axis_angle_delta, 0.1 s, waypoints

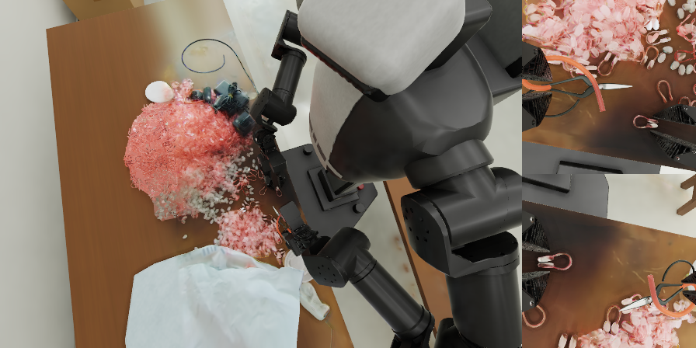R 172 -6 15, -4 57 -82, 100 7 0, 20. L 192 168 73, 7 -30 -95, -98 -22 0, 10. Camera 299 184 943, -9 -27 -96, -95 31 0

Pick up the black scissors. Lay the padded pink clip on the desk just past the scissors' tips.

right position: 0.0 0.1 0.0; rotation: 0.93 -0.04 -0.37 0.2; gripper: 2.6
left position: -0.1 0.0 -0.1; rotation: -0.04 -0.18 -0.98 0.5; gripper: 0.0
